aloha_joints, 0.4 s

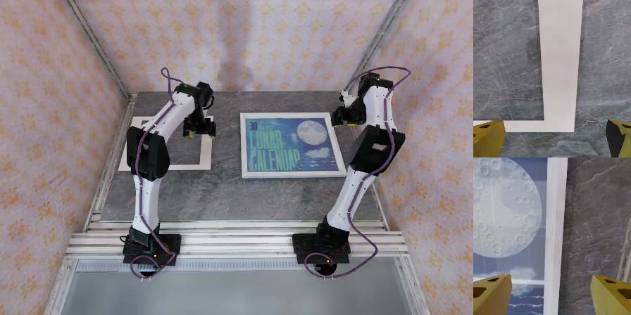R joints -19 131 126 -76 -4 -21, 459 -449 123, 17 1 -98, 3 -100 -1, 55. L joints -18 127 117 -78 0 -21, 410 147 109, 3 0 -100, 0 -100 0, 73. Camera -112 3 852, 49 0 -87, 0 -100 0
[-0.310, 2.216, 2.043, -1.357, -0.008, -0.366, 0.79, -0.330, 2.286, 2.203, -1.321, -0.062, -0.361, 0.59]

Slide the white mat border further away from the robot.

done
